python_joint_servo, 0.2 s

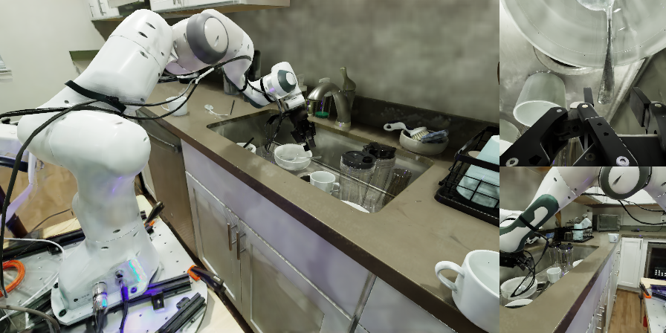R joints 27 52 -21 -74 -17 119 107, 739 50 -75, 6 -51 -86, 99 11 1, 42. Camera -21 -494 349, 55 67 -50, 77 -63 0
arm.servo_j([0.478, 0.899, -0.369, -1.290, -0.289, 2.079, 1.873])
arm.gripper.move(0.042)

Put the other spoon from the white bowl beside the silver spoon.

arm.servo_j([0.476, 0.900, -0.373, -1.310, -0.292, 2.110, 1.882])
arm.gripper.move(0.041)
